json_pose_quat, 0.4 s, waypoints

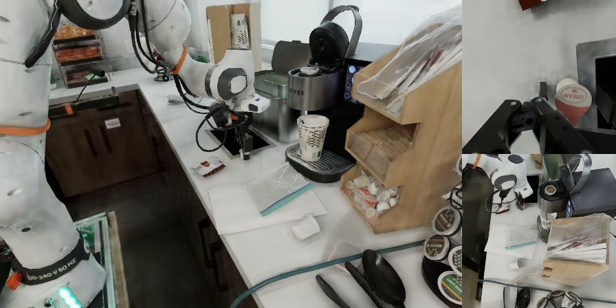R 560 202 15, -1 0 -100, 22 98 0, 51. Camera 206 -541 486, 33 80 -49, 90 -42 -9
{"arm": {"position": [0.560, 0.202, 0.015], "rotation": [0.004, -0.110, -0.994, 0.002], "gripper": 0.051}}

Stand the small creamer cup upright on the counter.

{"arm": {"position": [0.561, 0.201, 0.014], "rotation": [0.000, -0.111, -0.994, 0.001], "gripper": 0.034}}
